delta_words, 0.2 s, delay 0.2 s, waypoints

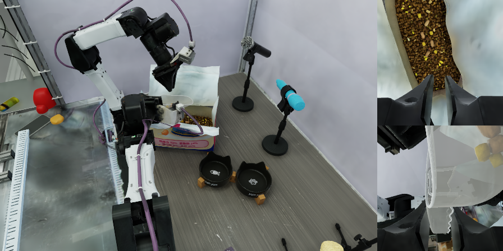R -151 528 632, 14 19 97, 11 97 -20, 26. L -61 543 723, 52 82 -23, -33 -6 -94, 14. Camera 843, 0 72 70, 100 0 0

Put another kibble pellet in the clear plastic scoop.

R right 0 tipright 1 close 26 L down 70 away 10 tipaway 2 ccw 13 tipleft 5 close 1
